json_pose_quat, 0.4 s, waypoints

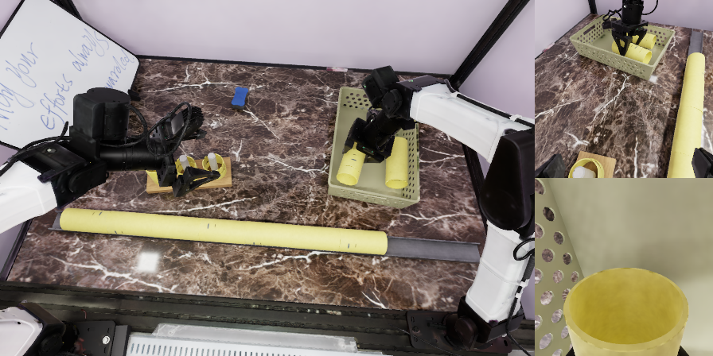R 409 -241 52, 6 20 -98, -39 -90 -21, 51. L 311 104 220, 27 -84 -47, -95 -31 1, 91. Camera 0 5 724, 45 -3 -89, -2 -100 2
{"right": {"position": [0.409, -0.241, 0.052], "rotation": [0.107, -0.974, 0.202, -0.008], "gripper": 0.051}, "left": {"position": [0.311, 0.104, 0.220], "rotation": [0.306, 0.696, -0.500, 0.414], "gripper": 0.091}}

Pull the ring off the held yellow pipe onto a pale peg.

{"right": {"position": [0.409, -0.217, 0.132], "rotation": [0.165, -0.957, 0.233, 0.048], "gripper": 0.011}, "left": {"gripper": 0.092}}
